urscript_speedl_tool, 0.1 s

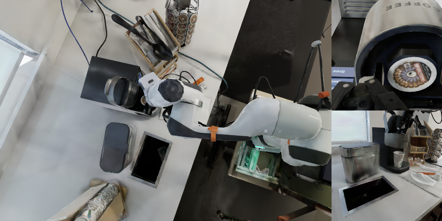R -81 864 140, -30 95 7, -23 0 -97, 63. Camera 1163, 0 99 11, 100 0 0

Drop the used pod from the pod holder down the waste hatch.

speedl(in_tool([-0.002, 0.004, -0.002, 0.00, 0.00, 0.00]), a=5)
rq_move(74)
